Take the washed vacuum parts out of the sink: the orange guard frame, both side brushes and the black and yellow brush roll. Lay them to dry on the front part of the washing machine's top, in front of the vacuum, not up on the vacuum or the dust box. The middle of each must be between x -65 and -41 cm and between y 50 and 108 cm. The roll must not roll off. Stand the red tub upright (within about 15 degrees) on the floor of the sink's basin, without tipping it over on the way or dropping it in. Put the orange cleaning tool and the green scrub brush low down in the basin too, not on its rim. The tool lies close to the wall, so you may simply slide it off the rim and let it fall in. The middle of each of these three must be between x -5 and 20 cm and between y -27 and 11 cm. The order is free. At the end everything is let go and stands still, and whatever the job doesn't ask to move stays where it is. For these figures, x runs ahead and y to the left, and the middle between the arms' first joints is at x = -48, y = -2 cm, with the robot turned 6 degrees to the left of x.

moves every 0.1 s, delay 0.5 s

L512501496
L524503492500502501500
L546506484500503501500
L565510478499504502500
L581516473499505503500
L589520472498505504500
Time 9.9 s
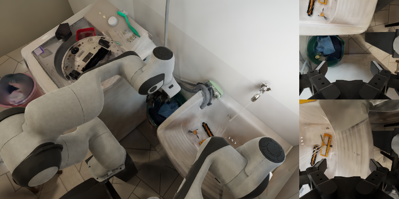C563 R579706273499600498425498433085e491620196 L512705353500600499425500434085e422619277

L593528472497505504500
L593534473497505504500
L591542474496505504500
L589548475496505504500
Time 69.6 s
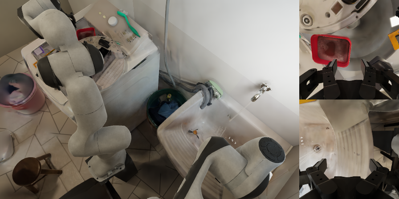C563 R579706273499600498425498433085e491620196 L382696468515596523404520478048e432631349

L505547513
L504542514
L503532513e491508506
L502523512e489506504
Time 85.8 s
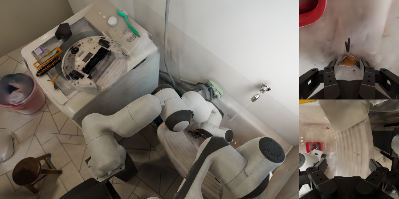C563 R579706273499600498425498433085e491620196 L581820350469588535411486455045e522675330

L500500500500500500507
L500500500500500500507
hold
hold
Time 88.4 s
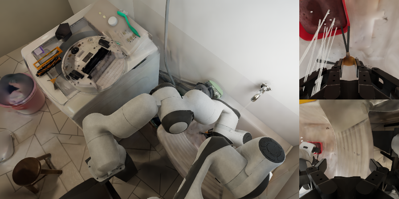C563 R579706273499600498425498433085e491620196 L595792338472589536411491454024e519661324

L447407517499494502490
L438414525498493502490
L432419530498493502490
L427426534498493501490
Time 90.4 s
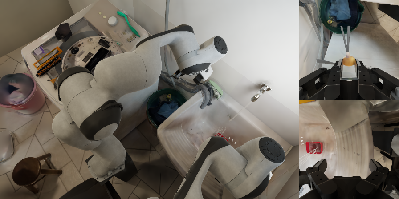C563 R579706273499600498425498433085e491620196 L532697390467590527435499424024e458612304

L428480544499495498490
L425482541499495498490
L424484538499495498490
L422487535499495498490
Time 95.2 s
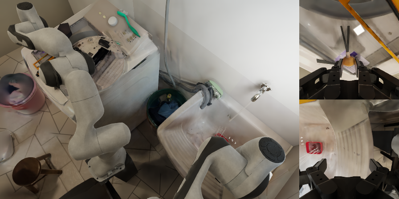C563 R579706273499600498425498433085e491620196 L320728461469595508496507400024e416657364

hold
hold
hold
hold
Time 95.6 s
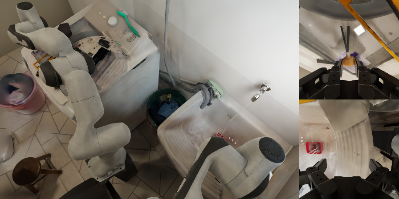C563 R579706273499600498425498433085e491620196 L321728461469595509496508400024e416657364

hold
R512501504498499497460 L499500500500500501522
R524502508496498495460 L499500500500500501522
R545504515493496491460 L499499500500500501522
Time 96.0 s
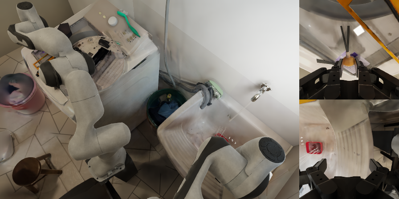C563 R579706273499600498425498433085e491620196 L321728461470595508496507400024e416657364

R561507520490495488470 L499498500500500501514
R573512523487494487479 L500486500
R579516524486494486489 L501475500
R581524520485495486500 L511455501499504500500
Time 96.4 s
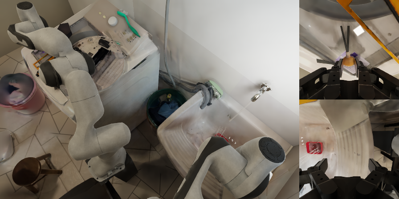C563 R580706273500600498426499433077e491619197 L321728461470595508496507400028e416657364

R582530515484495485500 L522439501497508499500
R578539506484495485500 L538428503496514499500
R574546499484494485500 L551423504496517498500
R563549493486495487500 L566431506496520498500
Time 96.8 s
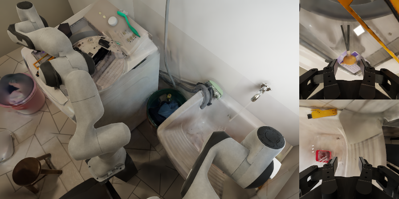C563 R595706277514599491430503428043e499615205 L321727462470595508496507400046e416656364

R554549489488496488500 L574440506496521498500
R541540490491497491500 L582454506495522498500
R532531493494498493500 L587466505495522498500
R521519498497499496500 L591479504495521498500
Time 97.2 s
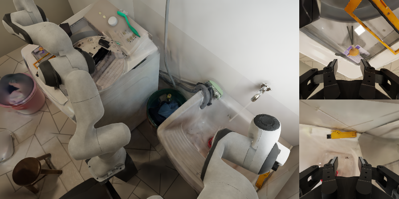C563 R617714280532592477436503423042e514612220 L326711464471595510487506401046e418652363

R514509501499500497500 L592487502495521498500
R509503502 L593495501496520498500
R507501502 L593499500496520499500
R505501502 L592500499496520499500
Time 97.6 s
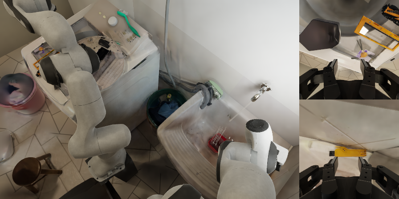C563 R632727275543584467441499420042e528613228 L347692470474596513467504406046e425644359

R505502501 L592500500497520500500
R504503501 L591500501498520500500
R503503501 L590500502499520501500
R502503501 L589500503499520501500
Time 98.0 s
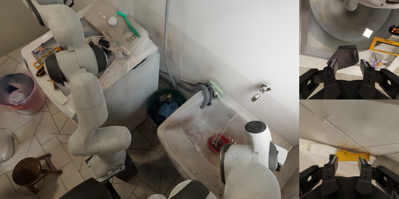C563 R635730275545582466441499419042e532614230 L374687476479597515448502415046e434637356

L588500504500520501500
L587499506500520501500
L586499507500520502500
L585498508501520502500
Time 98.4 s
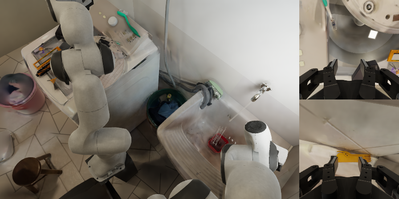C563 R636730275546582466441500419042e533614231 L402687481484597516432501426046e442633354

L584497511501520503500
L575497512502518503500
L566498514501516503500
L549500512501512503500
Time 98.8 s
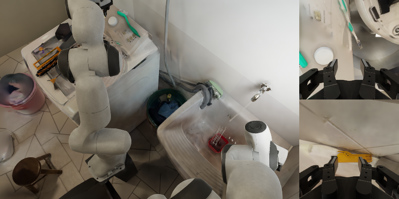C563 R636731275546582466441500419042e534614231 L430688484488598518419501441046e448633353

L535500510501509503500
L518500507500506503500
L508499504500504503500
L502498502500502502500
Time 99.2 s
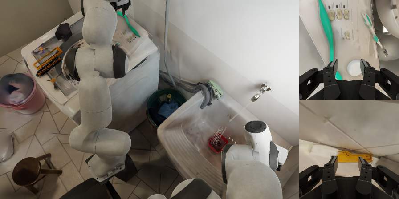C563 R636731275546582466441500419042e534614231 L456687487492598520409502458046e454634354

L501498501
hold
hold
hold
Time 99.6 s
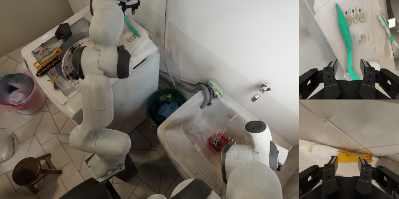C563 R636731275546582466441500419042e534614231 L467688490493597522406501465046e457636357

R505509493 L499511503500500501492
R510518487 L496522508500499501492
R514528482 L493538513500497500495
R516535480 L490549519501496500500
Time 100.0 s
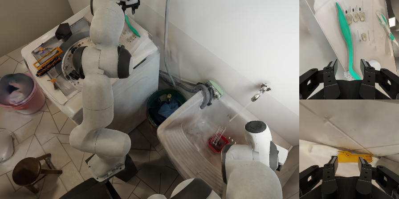C563 R636731275546582466441500419042e534614231 L467687490493597522406501466046e458637357

R512535484 L492548520502496499500
R509532489 L494542518503496499500
R505526496 L497531514503496499500
R503521500 L499521510503497499500
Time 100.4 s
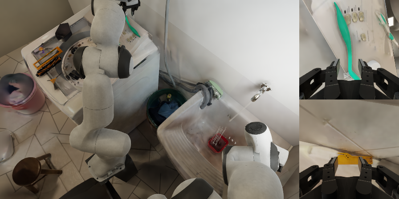C563 R638732274547581466441500419042e535615231 L467690490491597521406499467038e458638358

R503514502 L500510507503497499500
R500500500 L500500500500500500500
R500500500
hold
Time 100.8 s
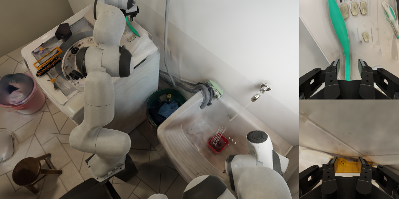C563 R641741268546582466441500419042e541616233 L464705495491598519406498465038e457643363

hold
L501489498
L502479496
L504465493
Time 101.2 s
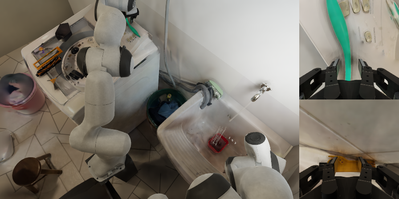C563 R641744268546582466441500419042e543617233 L464707496491598519406498465038e457644364

L504456491
L504458490
L503463489
L503477491
L502488493
L502496495
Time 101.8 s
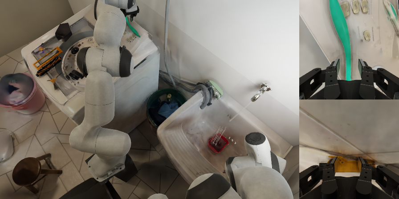C563 R641744268546582466441500419042e543617233 L464702495490598519406498465038e457644364

L501498495
L501498496
L501498496
L501498496
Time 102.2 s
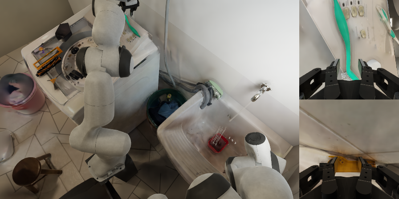C563 R641744268546582466441500419042e543617234 L465692494491598519406498465038e457643362

L501498496
L501498496
L501499496
L500500497
L500501497
L499501498
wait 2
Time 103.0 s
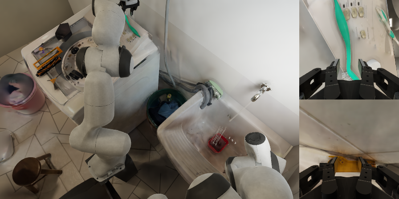C563 R641744268546582466441500419042e543617234 L465691493491598519406498465038e457642362

hold
hold
hold
hold
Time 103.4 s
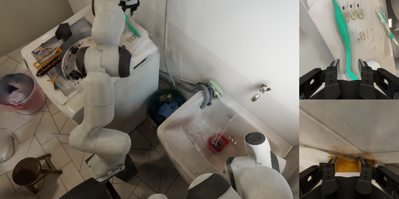C563 R641744268546582466441500419042e543617234 L465691492491598519406498465038e457642362

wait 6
L499510506502500500500
L497519510503499499500
L496532513503499499500
L494541515503498499500
L494539514502498499500
L495536513
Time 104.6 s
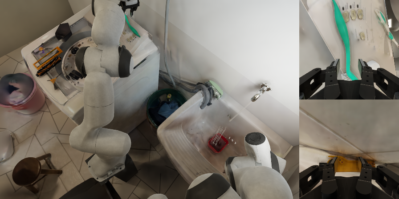C563 R641744268546582466441500419042e543617234 L465691492491598519406498465038e457641361

L496528511
L498522510
L499514508
L499509506
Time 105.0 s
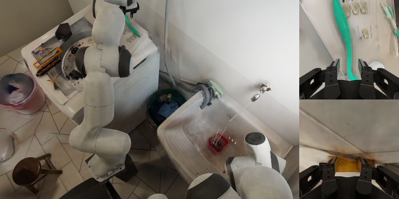C563 R641744268546582466441500419042e543617234 L465699495491597522406499466038e457642362

L499505505
L499505505
L499505505
L499505505
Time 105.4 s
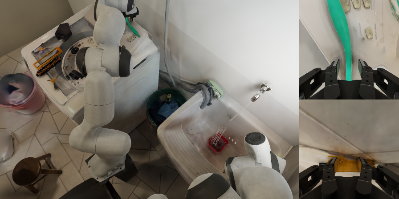C563 R641744268546582466441500419042e543617234 L464706497491597522406499466038e457644363

L499505505
L499505505
L499505505
R499502503 L499505504501500499462
R497504506 L499505504501500499462
R494504511 L499505503500500499466
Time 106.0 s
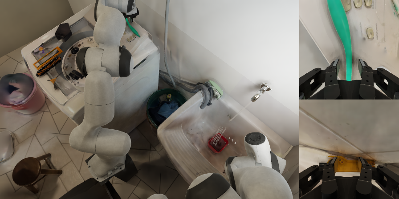C563 R641744268546582466441500419042e543617234 L464707497491597522406499465038e457644364

R492503515 L498506501499500500476
R491503517 L497507500499500500486
R490503518 L497507500499500500491
R490503518 L497507500499500500491
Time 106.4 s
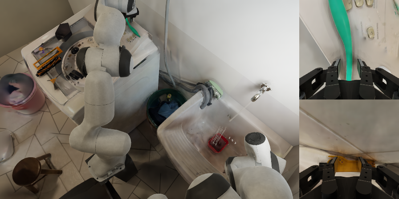C563 R640744268546582466441500419042e543617234 L464707498491597523407500464029e457644364

R491503518 L497507500499500500491
R492501518 L497507500
R493499518 L497507500
R495494517 L497507500
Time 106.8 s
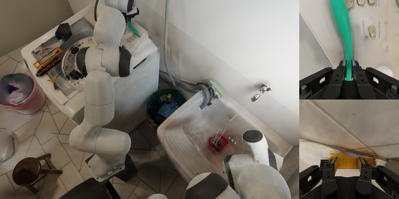C563 R638744272546582467442500418042e542617234 L464707499492597524407501464009e457644364

R497490516 L497507500
R500491511 L497507500
R501493507 L497507500
R502495503 L497507500
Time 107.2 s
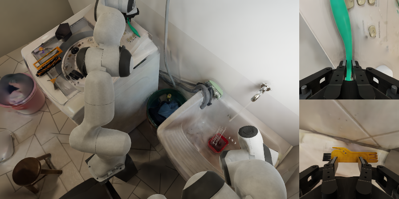C563 R635745277546583468443500418042e541617235 L464707499492597524407501464009e457644364

R503497502 L497507500
R503498502 L497507500
R503498502 L497507500
R503498502 L497507500
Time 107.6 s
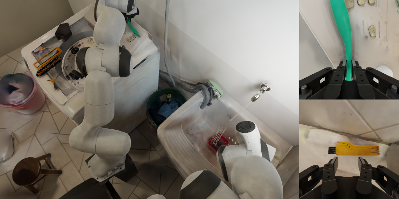C563 R633743281546583467442500418042e541617236 L464707499492597524407501464009e457644364

R502499502 L497507500
R501501502 L497507500
R500502501 L497507500
R500503501 L497507500
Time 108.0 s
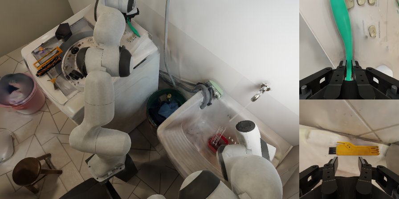C563 R633742281546582467442500419042e540617236 L464707499492597524407501464009e457644364

R501503501 L497507500
R501503500 L497507500
R501502500 L497507500
L497507500
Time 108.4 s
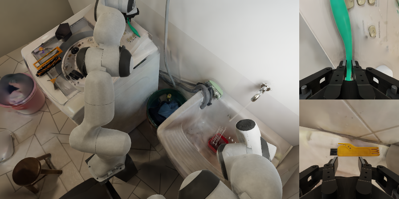C563 R633741281546582466441500419042e540617236 L464707499492597524407501464009e457644364

L497507500
L497507500
L497507500
R506494492 L497507500
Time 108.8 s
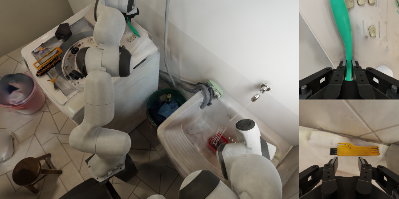C563 R633742281546582466441500419042e540617236 L464707499492597524407501464009e457644364

R510488484500502500500 L497507500
R516491474 L497507500
R520495467500503500500 L497507500
R515503472 L497507500
R510509481 L497507500
R505514492500497501500 L497507500
R502517498501496501500 L497507500
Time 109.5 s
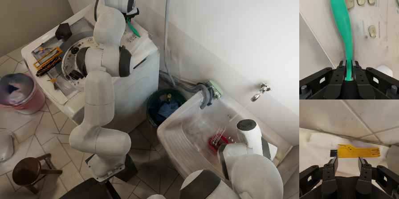C563 R635741280546582465440500420042e541617236 L464707499492597524407501464009e457644364

R501514500501497501500 L497507500
R502509500502497500500 L497507500
R503505500 L497507500
R503505500 L497507500
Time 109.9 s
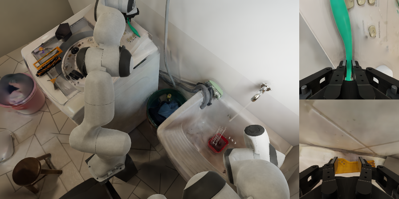C563 R639742272544581462436500424042e542617235 L464707499492597524407501464009e457644364

R502505500 L497507500
R502505500 L497507500
R501505499 L497507500
R500505498 L497507500
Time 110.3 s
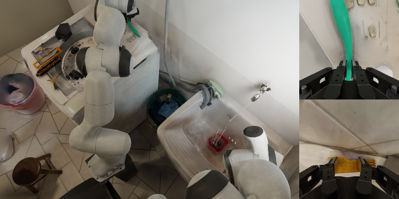C563 R639744272544581462437498423042e544618236 L464707499492597524407501464009e457644364

R498505498 L497507500
R497505498 L497507500
R495503502 L497507500
R493502505 L497507500
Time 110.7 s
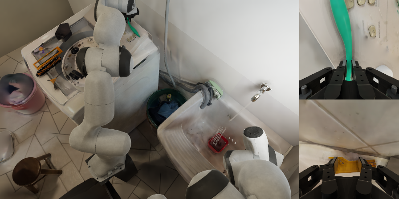C563 R640744272545581464438499422042e544618236 L464707499492597524407501464009e457644364

R491502509 L497507500
R488502514 L497507500
R486502519 L497507500
R484502522 L497507500
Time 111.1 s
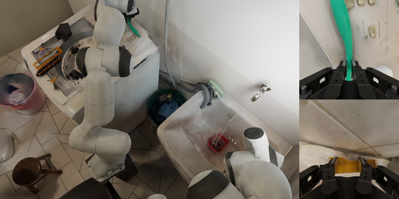C563 R640744272546582465438500421042e544618236 L464707499492597524407501464009e457644364

R483500523 L497507500
R483498521 L497507500
R485492518 L497507500
R488485515498503500500 L497507500
R492484509497503500500 L497507500
R495485506497502500500 L497507500
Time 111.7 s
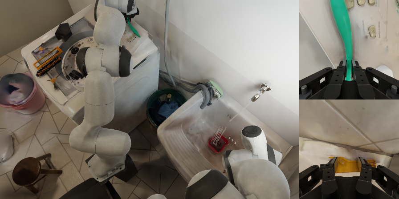C563 R639744276546582466439501421042e544618236 L464707499492597524407501464009e457644364

R496487502497502500500 L497507500
R496488500497502500500 L497507500
R496488500497502500500 L497507500
R496488500498502500500 L497507500
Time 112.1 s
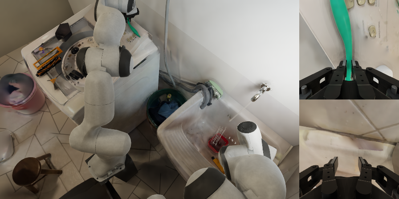C563 R635745281545583467439501420042e544618238 L464707499492597524407501464009e457644364

R496489501 L497507500
R497491500 L497507500
R498494499 L497507500
R499497498 L497507500
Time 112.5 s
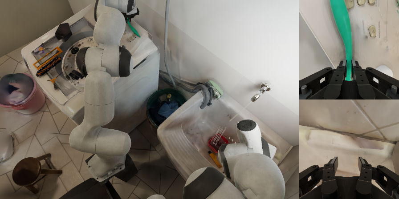C563 R635745282545583466439501421042e543618238 L464707499492597524407501464009e457644364

R499500498 L497507500
R499501498 L497507500
R499502498 L497507500
R499502498 L497507500
